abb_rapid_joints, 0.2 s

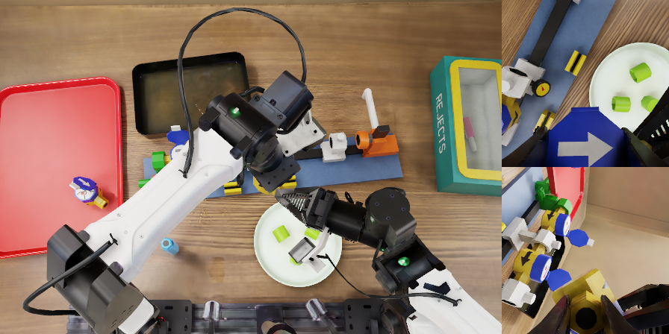R joints 28 51 13 25 -36 -109, 205 -23 188, 41 89 -20, -9 26 96, 20. L joints -43 98 93 -71 8 12, 252 -14 205, 8 -27 -96, -81 -58 9, 44. Camera 24 35 906, 31 0 -95, -1 -100 0
T_ROB_R: MoveAbsJ [28.1,51.3,12.5,24.5,-35.9,-108.8], vmax, fine, tool0;
T_ROB_R: g_MoveTo 20.1;
T_ROB_L: MoveAbsJ [-43.1,98.0,92.9,-70.9,7.6,12.0], vmax, fine, tool0;
T_ROB_L: g_MoveTo 44.3;

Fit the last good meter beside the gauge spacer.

T_ROB_R: g_MoveTo 8.1;
T_ROB_L: g_MoveTo 32.6;
